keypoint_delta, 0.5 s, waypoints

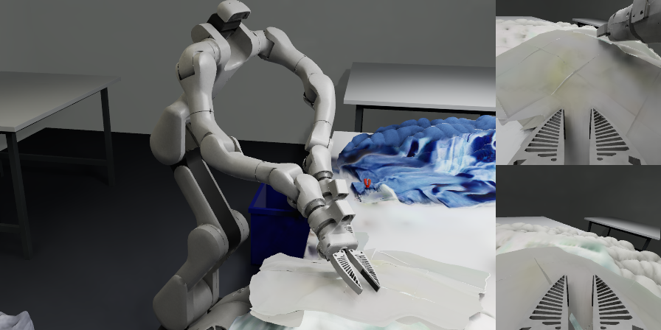R 278 731 1176, 38 36 -85, -88 -15 -45, 44. L 278 811 1478, 17 57 -80, -94 -15 -30, 45. Base. Camera 878, 0 34 94, 100 0 0

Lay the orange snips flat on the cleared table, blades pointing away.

R502473508504501502496500498 L498475506495499498504501501 B500500500
